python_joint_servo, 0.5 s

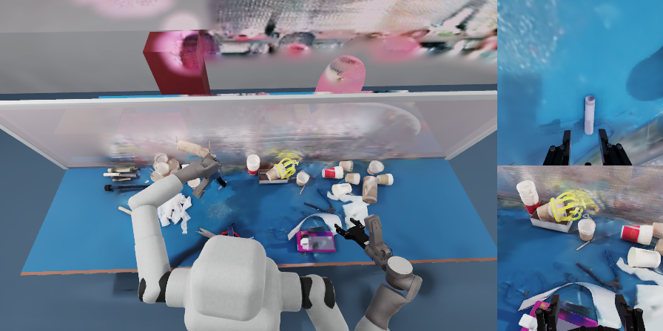R joints -54 29 79 -127 32 42 67, 258 -441 261, 75 32 -58, 37 -93 -3, 70. L joints -83 26 100 -66 84 -67 -4, 514 135 62, 9 -10 -99, 60 80 -3, 35. Camera 5 -42 1180, 49 2 -87, 4 -100 0
right.servo_j([-0.939, 0.512, 1.378, -2.214, 0.562, 0.739, 1.177])
right.gripper.move(0.070)
left.servo_j([-1.456, 0.458, 1.753, -1.148, 1.469, -1.173, -0.068])
left.gripper.move(0.035)

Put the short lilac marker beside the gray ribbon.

left.servo_j([-1.485, 0.412, 1.811, -1.090, 1.536, -1.179, 0.031])
left.gripper.move(0.034)
